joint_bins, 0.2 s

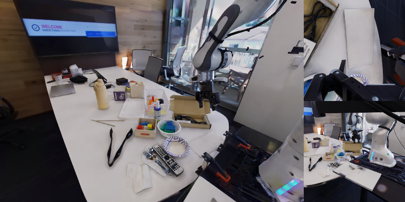R joints -29 19 2 -136 -7 136 -97, 367 -197 208, -31 8 -95, -92 25 31, 88. Camera 107 465 591, 66 -58 -47, -66 -76 1

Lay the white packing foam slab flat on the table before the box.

128 128 128 128 127 129 128 255
